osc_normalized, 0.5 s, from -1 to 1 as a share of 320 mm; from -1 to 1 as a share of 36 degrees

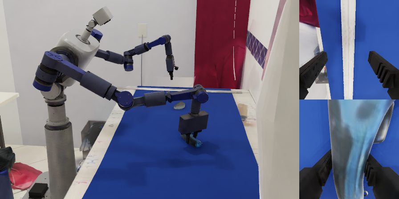R 658 -251 18, -8 11 -99, 82 57 0, 33. L 524 587 105, 14 0 -99, -1 -100 0, 59. Camera 609 -1840 814, -10 93 -34, 99 10 0

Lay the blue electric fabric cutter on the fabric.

[-0.047, 0.049, 0.109, -0.009, 0.003, -0.063, 1.00, 0.000, 0.000, 0.000, 0.000, 0.000, 0.000, -0.44]
